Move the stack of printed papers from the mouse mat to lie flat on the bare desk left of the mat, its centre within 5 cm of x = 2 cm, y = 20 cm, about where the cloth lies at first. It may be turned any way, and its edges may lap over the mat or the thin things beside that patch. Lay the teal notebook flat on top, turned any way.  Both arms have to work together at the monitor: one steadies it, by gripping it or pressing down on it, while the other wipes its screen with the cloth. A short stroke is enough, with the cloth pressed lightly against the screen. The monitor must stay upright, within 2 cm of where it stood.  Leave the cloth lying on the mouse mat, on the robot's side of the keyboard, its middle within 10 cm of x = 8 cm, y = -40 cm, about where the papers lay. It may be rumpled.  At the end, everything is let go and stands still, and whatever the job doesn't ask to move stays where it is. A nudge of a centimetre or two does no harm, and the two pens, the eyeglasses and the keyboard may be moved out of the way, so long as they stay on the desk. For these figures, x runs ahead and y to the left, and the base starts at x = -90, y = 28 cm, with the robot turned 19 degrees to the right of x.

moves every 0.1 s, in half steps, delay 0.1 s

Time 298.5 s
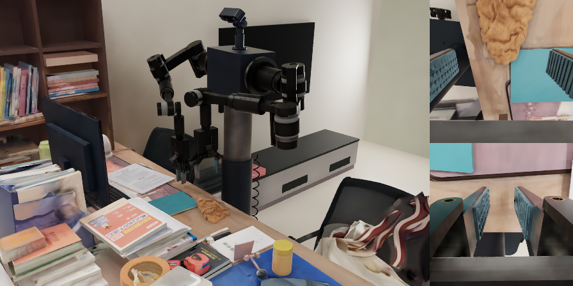C520 R457702680501600500434500575026 L491680638501600501417501444086 E500549

R402486458
R408494459
R420498463
R445498475
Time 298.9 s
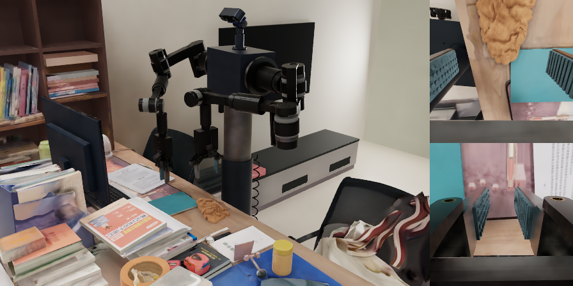C520 R437700672500600501434500575026 L491680638501600501417501444086 E500549

R463498484
R483500493
hold
hold
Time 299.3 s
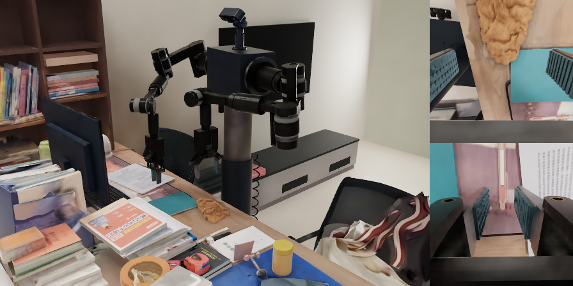C520 R433700670500600500435500576026 L491680638501600501417501444086 E500549

hold
R498512495
R493524492
R493536492
R495544493
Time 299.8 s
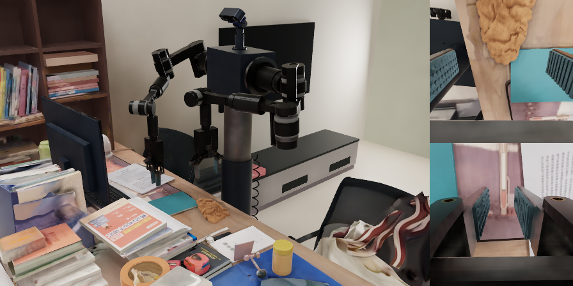C520 R431704668500600500435500576026 L491680638501600501417501444086 E500549

R497538496
R501532498
R500518500500500500494
R502506501500500500494
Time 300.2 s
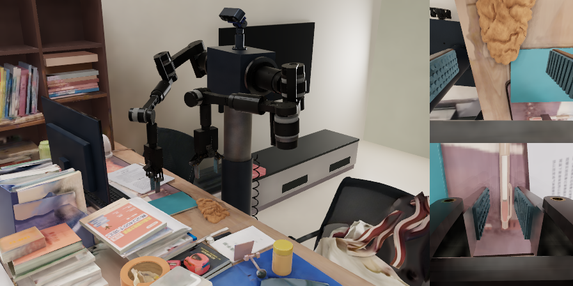C520 R432711668501600500435500576026 L491680638501600501417501444086 E500549

R500504500500500500488
R500504500500500500488
R500502500500500500490
R500502500500500500494
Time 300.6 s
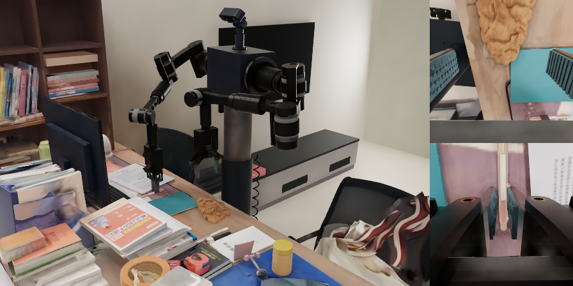C520 R431711668500600500435500576007 L491680638501600501417501444086 E500549

R500502500500500500495
R500500500500500500495
R500500500500500500495
R500500500500500500504
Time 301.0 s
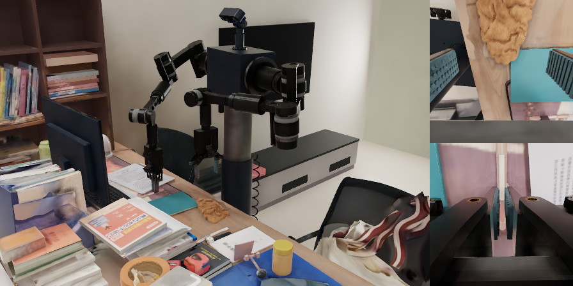C520 R431711668500600500435500576003 L491680638501600501417501444086 E500549

R500502500500500500504
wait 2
R500500500500500500523
R502500501500500500523
R500502500500500500519
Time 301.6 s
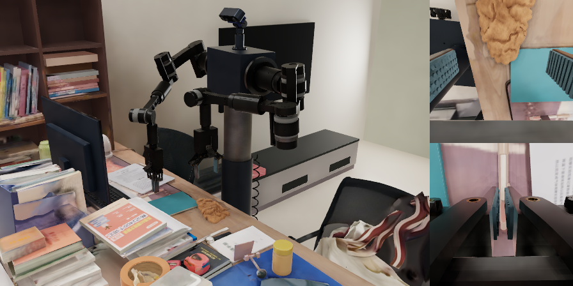C520 R432711667500600500434500575019 L491680638501600501417501444086 E500549

R499502502500500500505
hold
hold
hold
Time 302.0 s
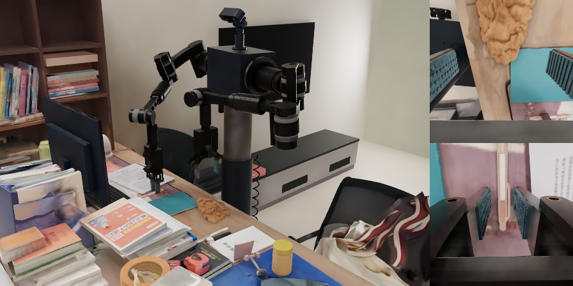C520 R431711668500600500434500576023 L491680638501600501417501444086 E500549

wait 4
R500502500
R501504498
R500504500500500500495
R500502500500500500495
R500500500500500500495
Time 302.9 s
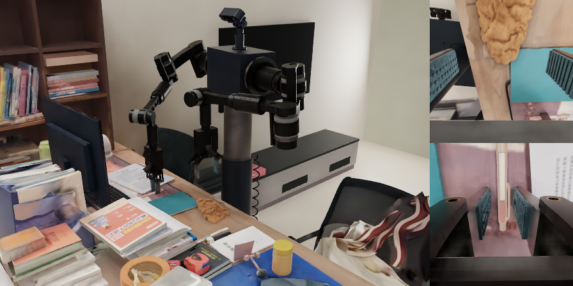C520 R431712668500600500435500576019 L491680638501600501417501444086 E500549

R500500500500500500491
R500500500500500500495
R500500500500500500493
R500500500500500500495
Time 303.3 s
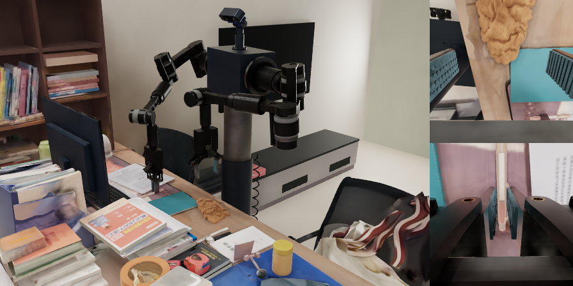C520 R431712668500600500435500576010 L491680638501600501417501444086 E500549

R500500500500500500495
R500500500500500500495
R500500500500500500495
R500500500500500500495
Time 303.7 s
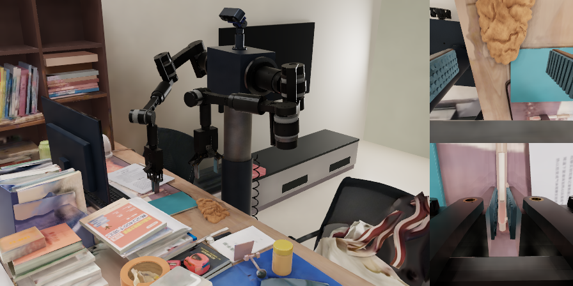C520 R431712668500600500435500576009 L491680638501600501417501444086 E500549

R500500500500500500506
hold
hold
hold
R500482500
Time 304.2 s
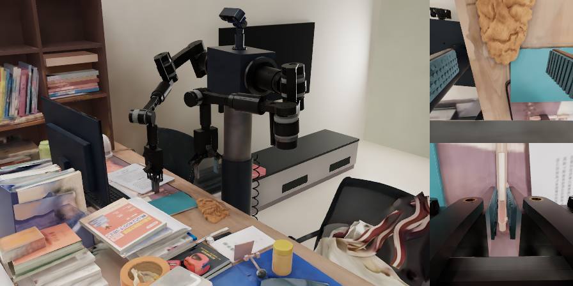C520 R431712668500600500435500576009 L491680638501600501417501444086 E500549

R500464500
R520440509
R543422521
R576452539
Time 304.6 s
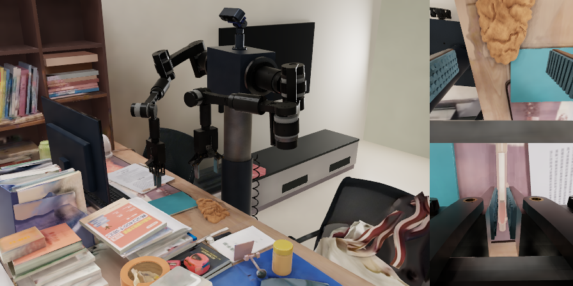C520 R437700670500600500435500576009 L491680638501600501417501444086 E500549

R606486553
R602508551
R591518543
R554540527
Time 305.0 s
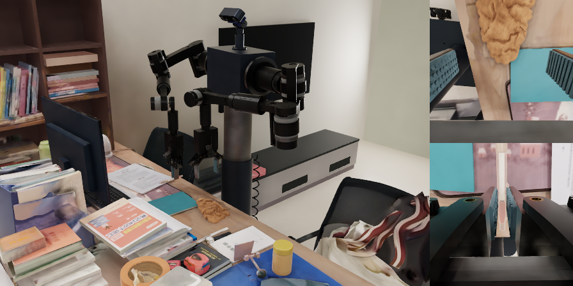C520 R458700680500600500435500576009 L491680638501600501417501444086 E500549

R526558512
R511554506
R505544503
R502526501500500500522
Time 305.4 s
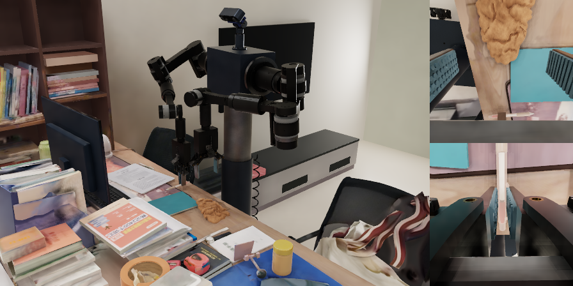C520 R461711682500600500435500576009 L491680638501600501417501444086 E500549

R502508501500500500522
R501502498500500500517
hold
hold
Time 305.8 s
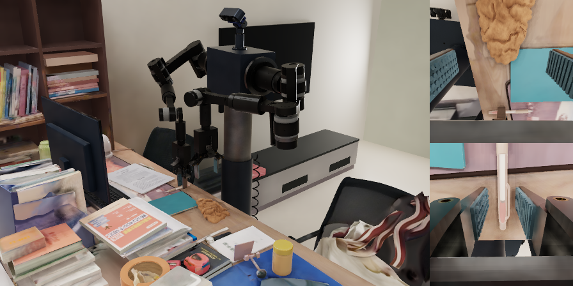C520 R461712682500600500435500576029 L491680638501600501417501444086 E500549

hold
R500482500 L496516503
R500466500 L494534506
R494436499 L491564513
R486412497 L486588517500498500500
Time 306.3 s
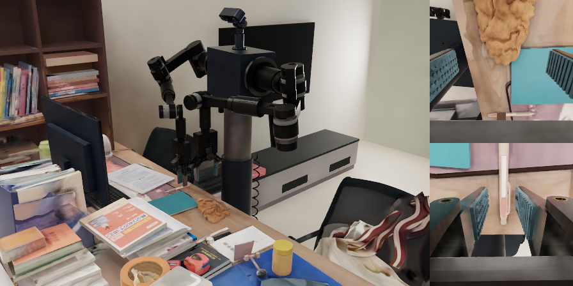C520 R461704682500600500434500576029 L490687639501600500417501444086 E500549

R457404488500482512500 L490588515
R429404480501464523500 L493580512
R419406477500462525507 L497572510
R416408475500464525507 L499566506
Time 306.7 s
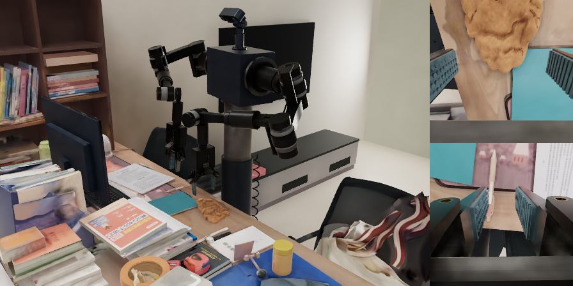C520 R448684678488599499420490560030 L488705642501600500418501443086 E500549

R411408475500464525509 L501554503
R413410475501464523506 L502542501
R413410475500464525507 L502522501500498500494
R413408475500464525505 L502506501500498500494
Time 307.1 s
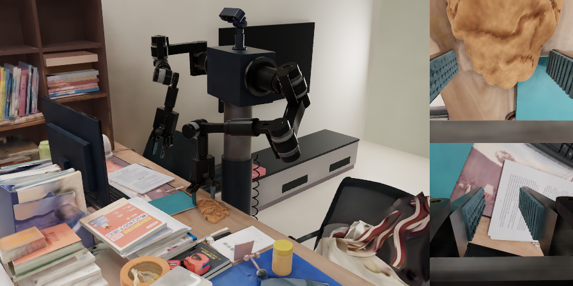C520 R430665673471595494410474535038 L488714642501600500418501443085 E500549

R413408475501462523506 L500496500500500500488
R413410475501462523505 L500490500500500500488
R415410476498464524507 L500488500500500500488
R416410475498464524506 L500490500500500500488
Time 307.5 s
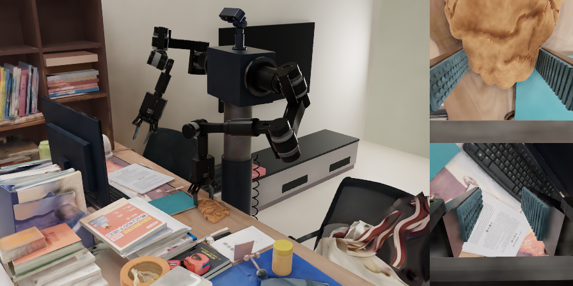C520 R412645668457589484410458506043 L487713642500600500418500443065 E500549

R413408475500464525507 L500490500500500500488
R412408477500464525505 L500492500500500500488
R415410476499464522507 L500494500500500500488
R412408477499464522505 L500496500500500500488
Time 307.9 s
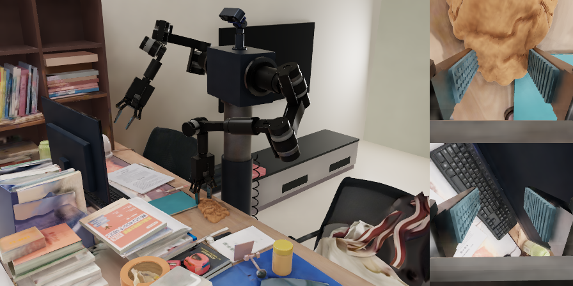C520 R393626662448580470421442480049 L487711642500600500418500443047 E500549

R414410478499464522507 L500498500500500500488
R415410476499464522505 L500500500500500500488
R423418478499468522506 L500500500500500500488
R430426482498472520505 L500500500500500500488
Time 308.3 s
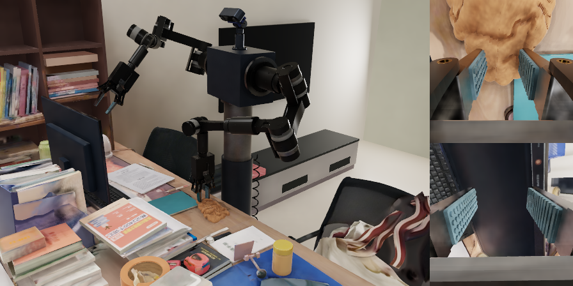C520 R376607657445571455442430460054 L487711642500600500418500443024 E500549

R450448487499480511505 L500500500500500500488
R468466492499488506500 L500500500500500500489
R486484497500494504500 L500500500500500500491
R496496500 L500500500500500500494
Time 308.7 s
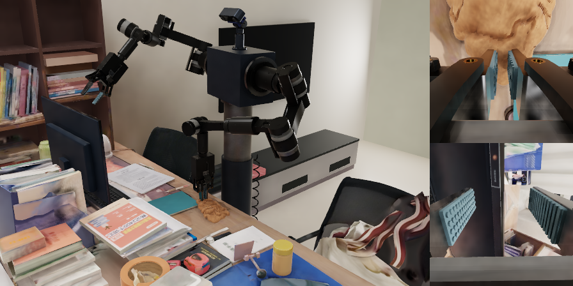C520 R368599655446567449451426454057 L487711642500600500418500443007 E500549

L500500500500500500495
hold
hold
hold
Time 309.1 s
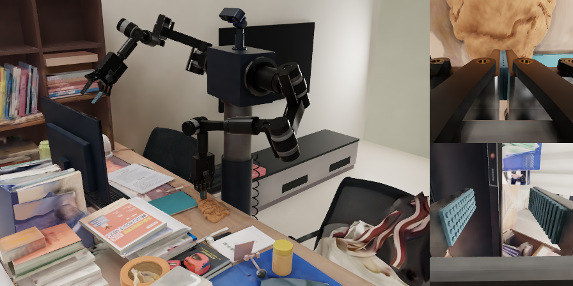C520 R368599655446567449451426454057 L487711642500600500418500443000 E500549

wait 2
L500498500500500500540
L500496500500500500540
L504498493500496500540
L508498486500490500540
L510502482500490500540
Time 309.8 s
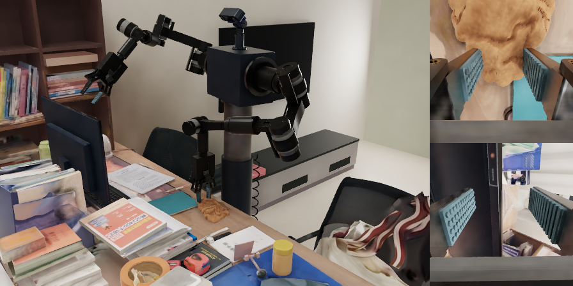C520 R368599655446567449451426454057 L488710640501600500420501440051 E500549

L510504482500492500532
L506502489500494500517
L501500498500498500506
hold
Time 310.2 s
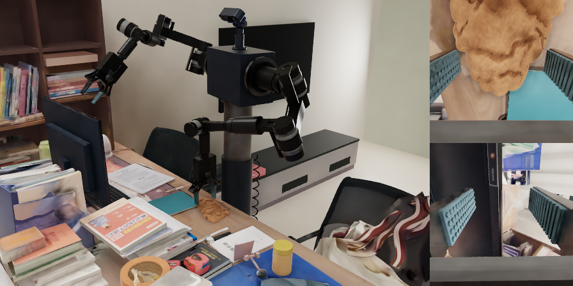C520 R368599655446567449451426454057 L489710638500600500422500437083 E500549

hold
hold
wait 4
L500512500
L499524502
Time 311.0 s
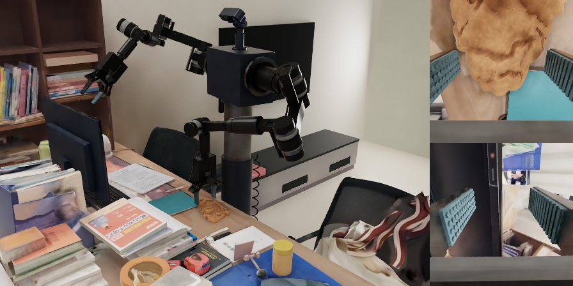C520 R368599655446567449451426454057 L490711639501600501422501437083 E500549

L498528504
L498526504
L499514502500502500494
L500504500500502500494
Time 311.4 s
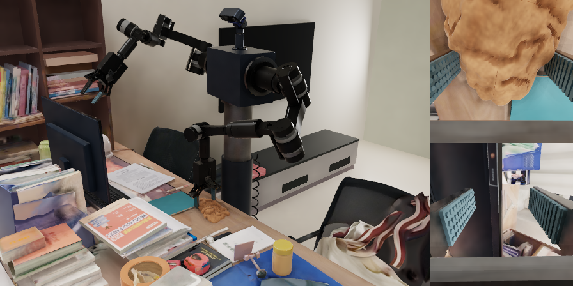C520 R368599655446567449451426454057 L489716639501600500422501437082 E500549

L500502500500500500490
L500500500500500500495
hold
hold
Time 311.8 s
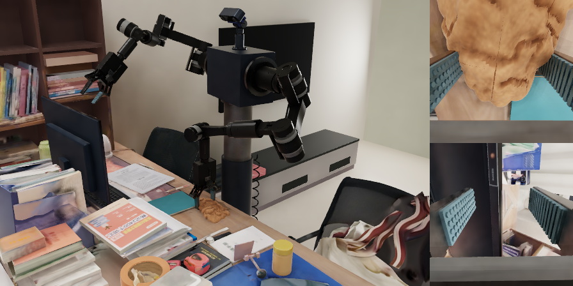C520 R368599655446567449451426454057 L489716639500600500422500437074 E500549

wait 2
L500496500500500500494
L500490500500500500494
L500488500500500500488
L500490500500500500488
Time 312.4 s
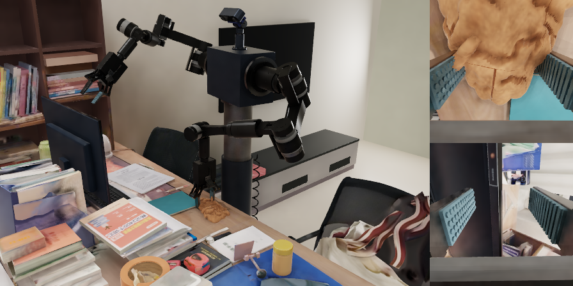C520 R368599655446567449451426454057 L489714639500600500422500437065 E500549

L500492500500500500488
L500492500500500500488
L500494500500500500488
L500496500500500500488
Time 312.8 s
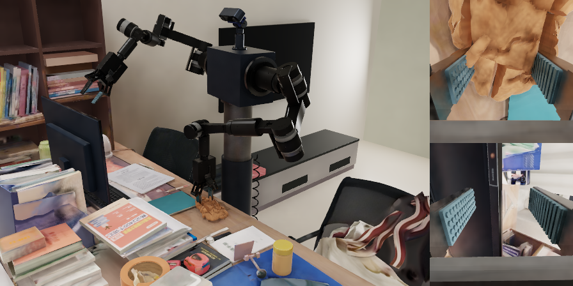C520 R368599655446567449451426454057 L489712639500600500422500438050 E500549

L500498500500500500488
L500500500500500500488
L500500500500500500488
L501500498500500500488
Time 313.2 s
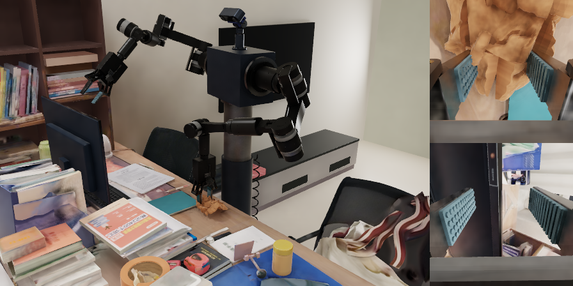C520 R368599655446567449451426454057 L488711640500600501422500438042 E500549

L503500495500498500488
L502498496500498500488
L499498497498500499488
L501498498498500499488
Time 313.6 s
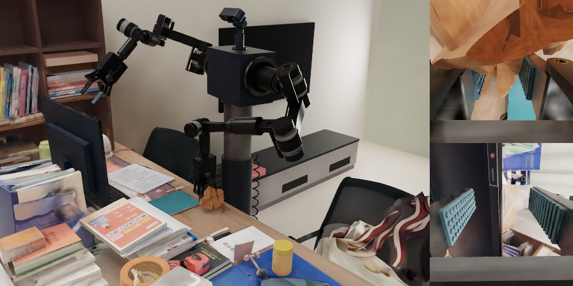C520 R368599655446567449451426454057 L489711639500600501422501437025 E500549

L500500500500500500488
L498500499500500500488
L500500500500500500488
L500500500500500500494
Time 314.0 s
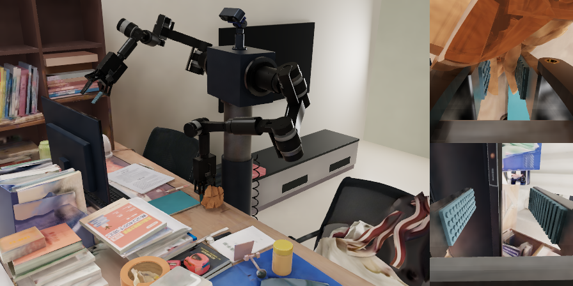C520 R368599655446567449451426454057 L489711639501600500422501437021 E500549

L500500500500500500494
L500500500500500500494
L500500500500500500504
hold
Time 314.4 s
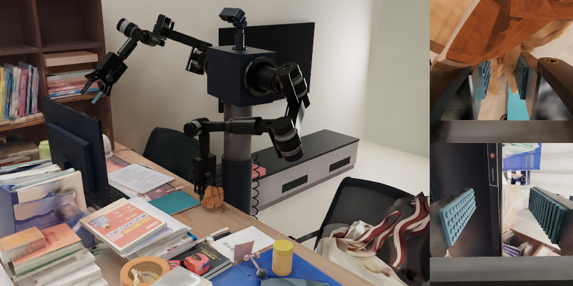C520 R368599655446567449451426454057 L489711639501600500422501437021 E500549

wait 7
R494514494 L500490500
R489526487 L501478498
R483540481500502500500 L501472498
R477546476 L501470498500500500504
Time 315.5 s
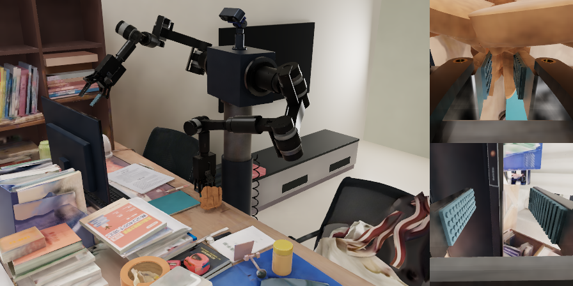C520 R365603653445567449451425455057 L489707639500600500422500437015 E500549

R477544479 L501468498500500500504
R479538480 L501468498
R481530481 L501470498
R484526484 L501474498500500500504
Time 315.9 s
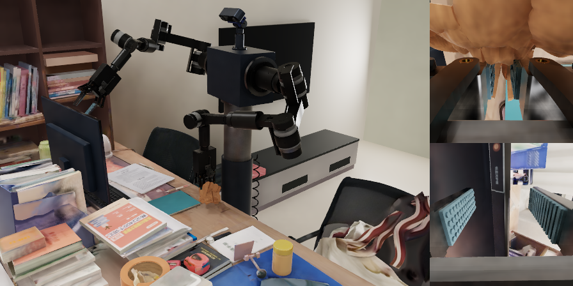C520 R360611648445567449451425455057 L489701639500600500422500437013 E500549

R493516492500500500494 L499486497
R499508497500502500494 L498496499
R500504500500500500494
R500504500500500500488
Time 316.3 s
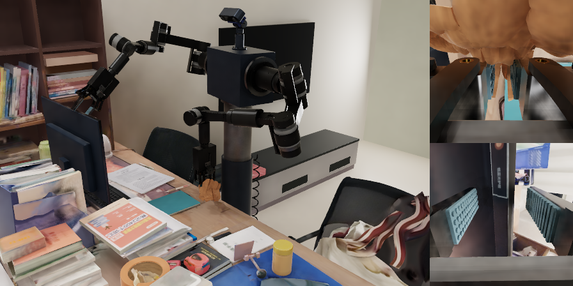C520 R359613647445567449451425455050 L489699638500600500422500437013 E500549

R500502500500500500488
R500500500500500500488
R499500502501500498488
R500502500500500500488
